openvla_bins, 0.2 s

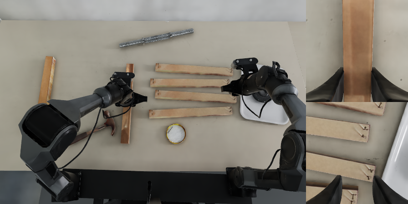R 317 -48 813, -5 10 99, 99 -11 6, 37. L -104 -2 874, -1 16 99, 100 3 1, 30. Camera 851, 0 -34 -94

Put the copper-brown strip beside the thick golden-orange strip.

109 131 123 128 120 110 85 128 124 120 128 128 128 35
